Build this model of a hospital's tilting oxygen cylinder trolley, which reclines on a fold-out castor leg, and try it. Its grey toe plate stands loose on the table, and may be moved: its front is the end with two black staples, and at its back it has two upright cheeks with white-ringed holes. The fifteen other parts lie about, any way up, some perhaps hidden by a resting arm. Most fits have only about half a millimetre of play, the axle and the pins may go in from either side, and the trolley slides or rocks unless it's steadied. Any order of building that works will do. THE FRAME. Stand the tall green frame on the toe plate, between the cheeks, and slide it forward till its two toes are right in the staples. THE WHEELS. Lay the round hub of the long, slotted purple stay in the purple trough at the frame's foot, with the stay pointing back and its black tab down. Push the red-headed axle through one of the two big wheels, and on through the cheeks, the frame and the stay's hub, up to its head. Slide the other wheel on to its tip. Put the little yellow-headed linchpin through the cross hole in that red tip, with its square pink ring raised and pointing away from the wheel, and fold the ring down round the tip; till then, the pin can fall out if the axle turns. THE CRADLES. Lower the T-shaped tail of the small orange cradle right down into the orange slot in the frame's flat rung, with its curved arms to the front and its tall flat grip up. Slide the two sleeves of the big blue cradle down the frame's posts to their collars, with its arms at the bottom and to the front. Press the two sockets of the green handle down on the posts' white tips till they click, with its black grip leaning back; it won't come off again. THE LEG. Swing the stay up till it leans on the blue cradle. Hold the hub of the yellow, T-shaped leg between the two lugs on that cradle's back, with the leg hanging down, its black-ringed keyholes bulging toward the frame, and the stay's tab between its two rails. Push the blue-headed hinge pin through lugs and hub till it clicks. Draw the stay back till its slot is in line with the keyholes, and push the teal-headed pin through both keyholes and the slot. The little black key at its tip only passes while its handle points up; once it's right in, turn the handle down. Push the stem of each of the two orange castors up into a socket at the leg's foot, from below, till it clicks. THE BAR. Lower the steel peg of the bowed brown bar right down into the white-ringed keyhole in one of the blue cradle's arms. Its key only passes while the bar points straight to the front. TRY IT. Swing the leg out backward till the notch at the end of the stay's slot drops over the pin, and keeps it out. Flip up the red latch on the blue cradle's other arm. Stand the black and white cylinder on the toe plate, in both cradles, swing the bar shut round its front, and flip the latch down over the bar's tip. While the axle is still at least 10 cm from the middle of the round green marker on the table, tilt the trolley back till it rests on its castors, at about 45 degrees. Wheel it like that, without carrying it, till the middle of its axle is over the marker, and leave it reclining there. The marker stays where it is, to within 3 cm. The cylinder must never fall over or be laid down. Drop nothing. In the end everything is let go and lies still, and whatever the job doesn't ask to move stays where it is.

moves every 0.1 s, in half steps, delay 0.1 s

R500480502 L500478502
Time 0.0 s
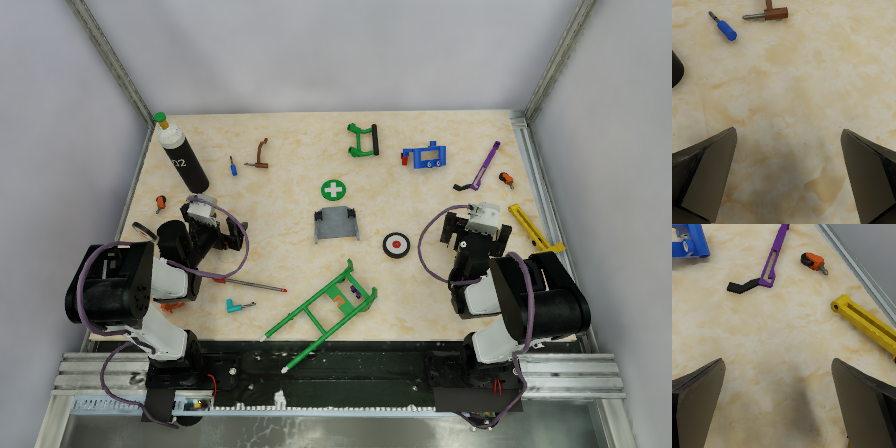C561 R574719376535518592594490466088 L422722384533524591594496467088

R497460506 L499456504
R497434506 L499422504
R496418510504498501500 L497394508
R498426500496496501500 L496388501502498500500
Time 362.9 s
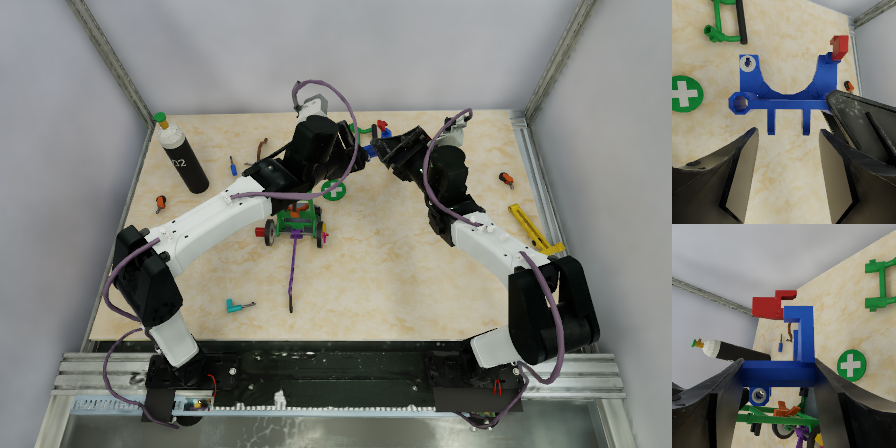C561 R516674400459509591555582516054 L502673392540544580583445488051

L510508512
L512504514
L510500512
L510498514
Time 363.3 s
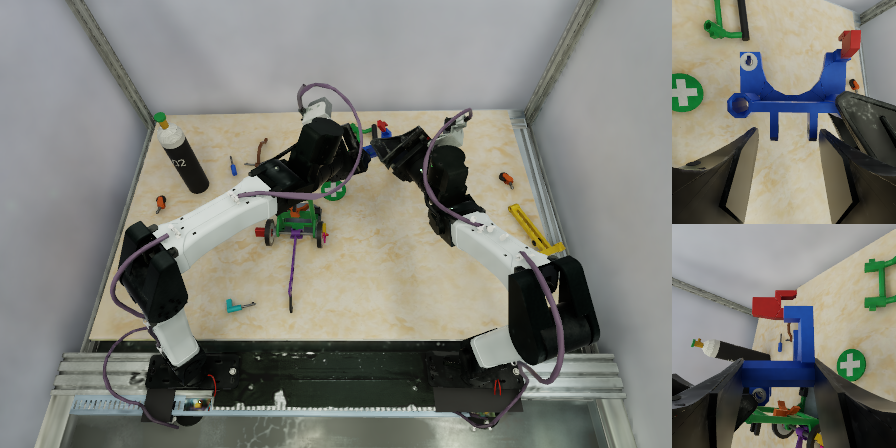C561 R516674400459510591555582516054 L503676393540545580584446488051

L512496516
L512494516
L510492514
L506484511
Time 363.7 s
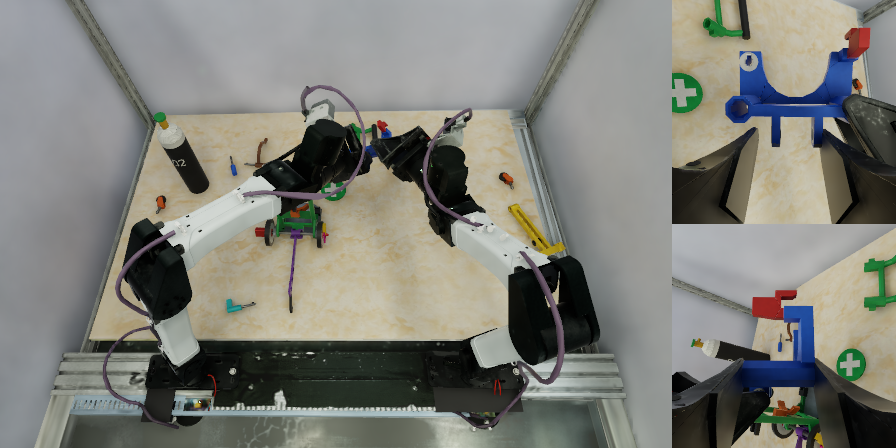C561 R516674400459510591555582515054 L504679394540546579584447489051

L504478511
L503478509
L503478509
L503482509
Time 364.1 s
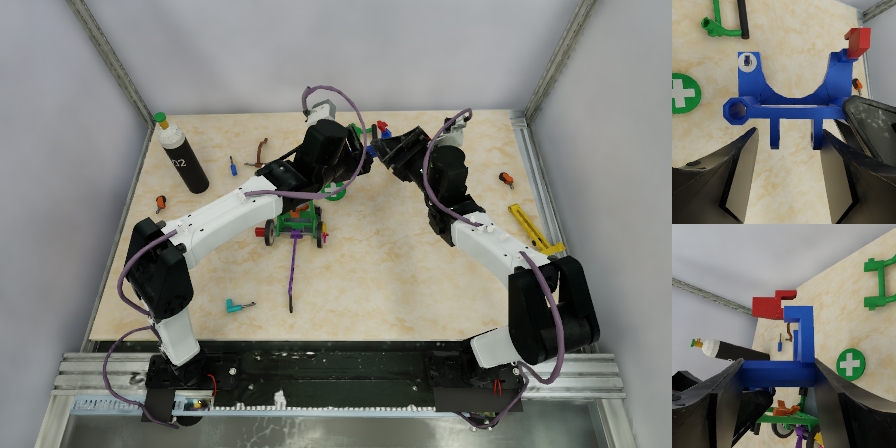C561 R516674400459510591555582515054 L505678394540545580583446488051

L501488506
L499496504
L498504502
L498506502
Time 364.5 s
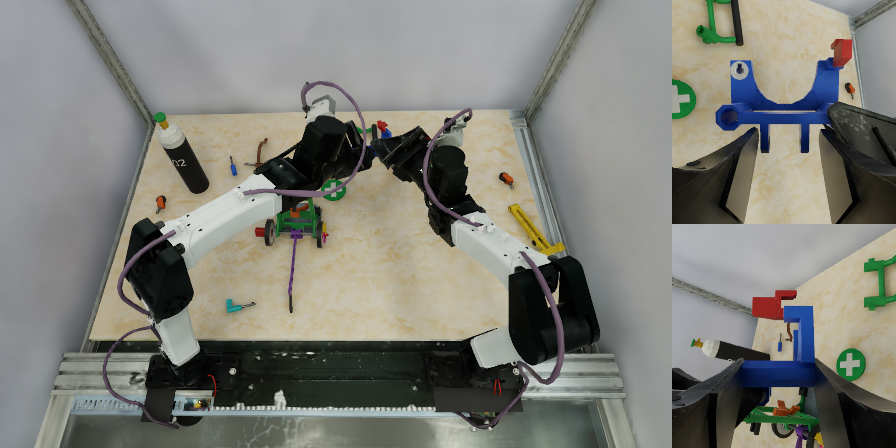C561 R516674400459510591555582516054 L505676395541543580583445487051

L500504500
L500504500
hold
hold
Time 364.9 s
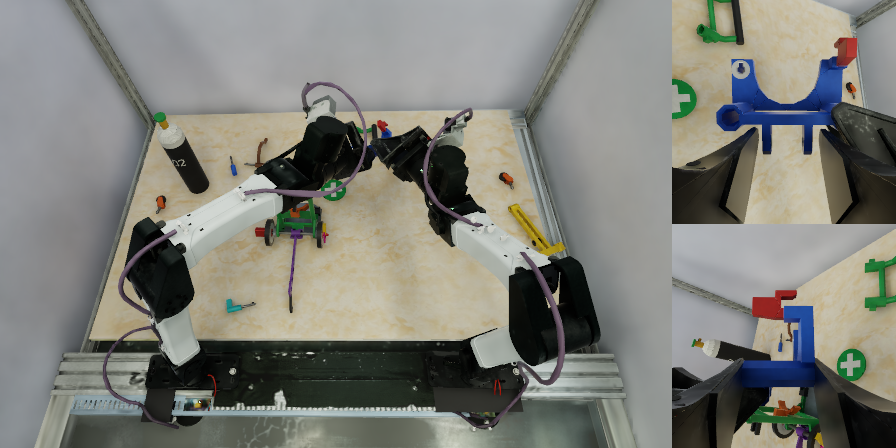C561 R516674400459510591555582516054 L505676395541544580583445488051

L498500500500498502473
L500500500500500502473
L498500500500498502481
L498500500500498500488
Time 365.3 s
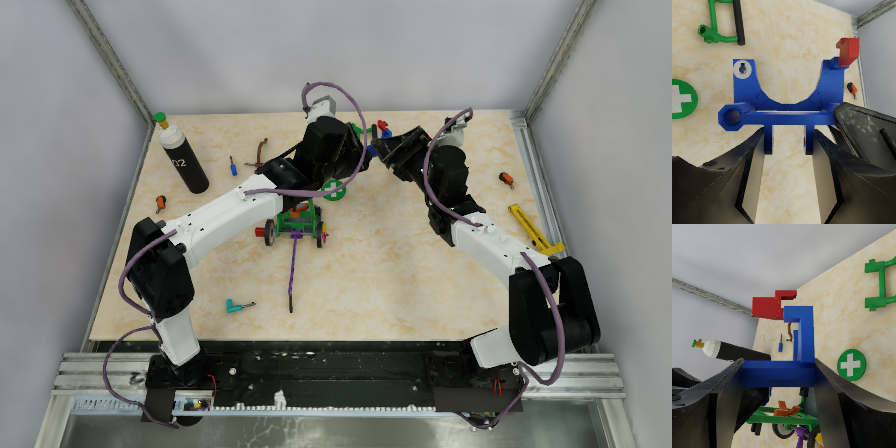C561 R516673400460510591554582516054 L505676395540544580583446488038

L498500500500500500488
L498500502500498500488
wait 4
R500502500500500498523
R500502500500500498523
R500502500500500498520
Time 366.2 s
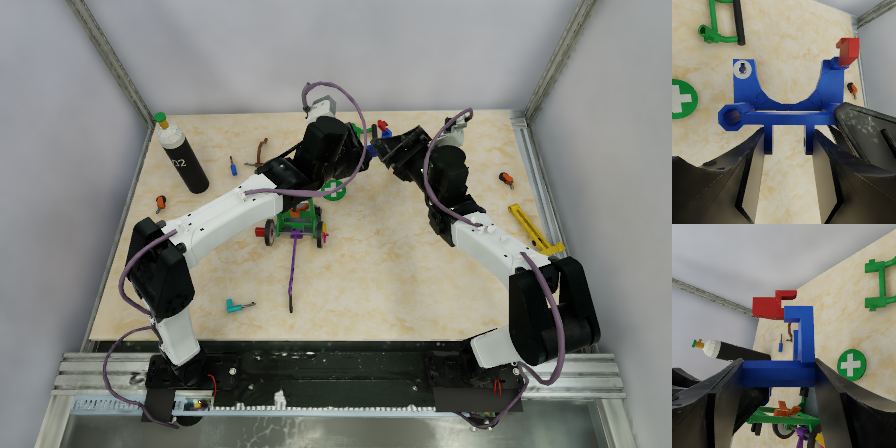C561 R516673400460509591554582516074 L505677395540544580583446488038

R498502500
L500494500
L500494500
L500494498
R510498489 L500494498
R519492481 L500494498
R527492474 L500494498
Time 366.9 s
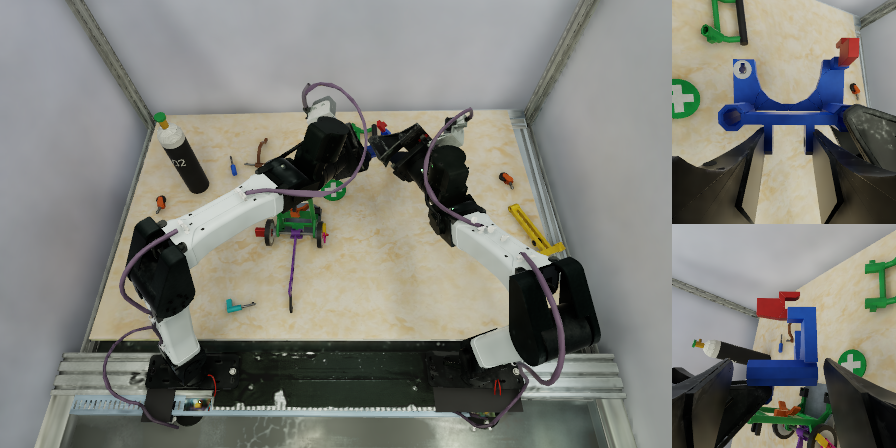C561 R516673400460509591554582516075 L505677396539544581584446488038

R526502480 L500494498
R521512481494500499500
R517516485492498499500
R515516482492498499500
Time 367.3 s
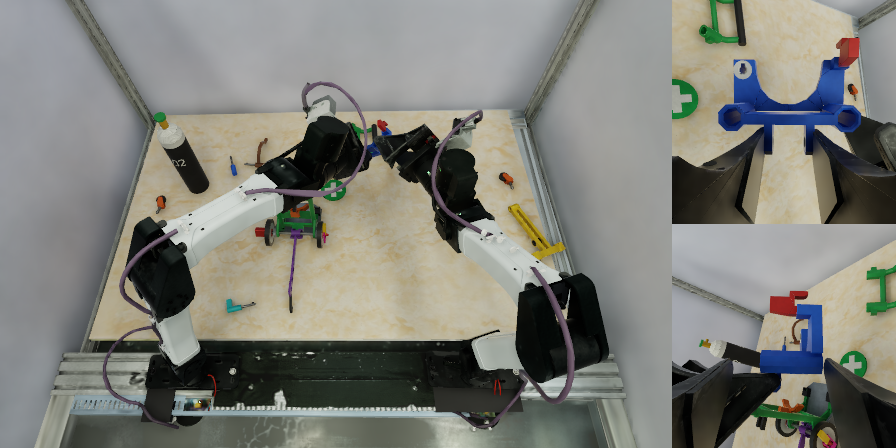C561 R519669396460506592554582518075 L505677396540544581583446488038

R517516485492498499500
R517520485490498498500
R517524485488498498500
R514528488488498498500
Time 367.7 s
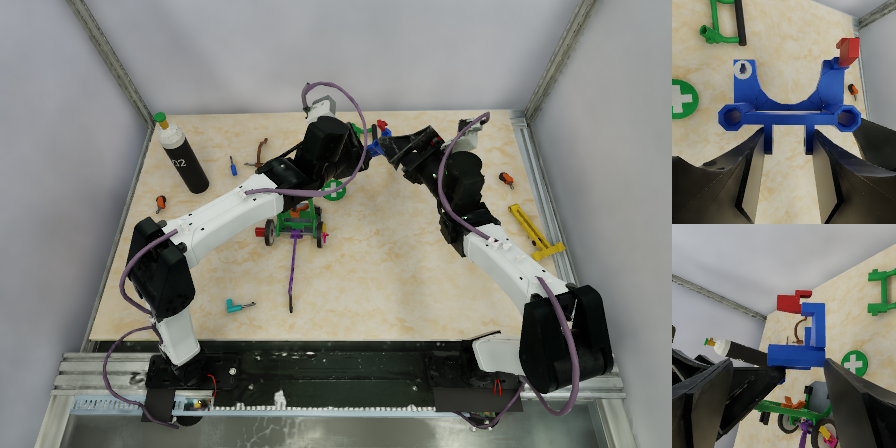C561 R520667394460504592554582520075 L505677396540544581583446489038

R510528491488498498500
R507530495488498498500
R507532497488498498500
R506532499488500498500
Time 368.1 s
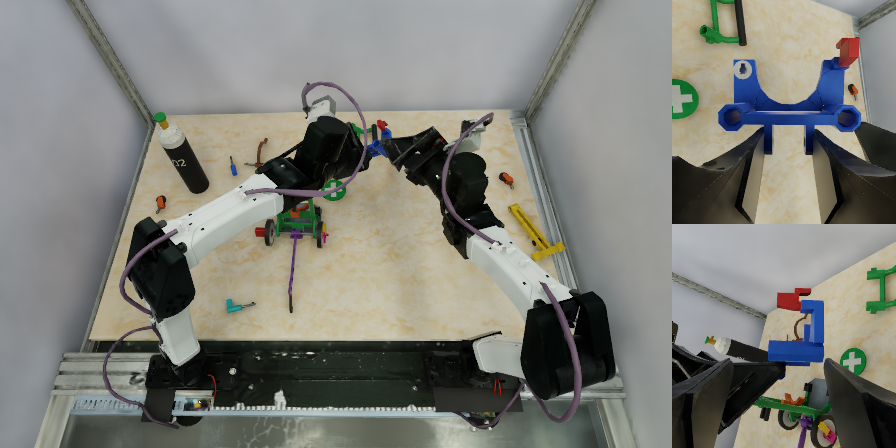C561 R521667393460505591554582519075 L505677396540544581583446489038

R506530499490500498500
R504526499490500498500
R502518498494500499500
R500510500
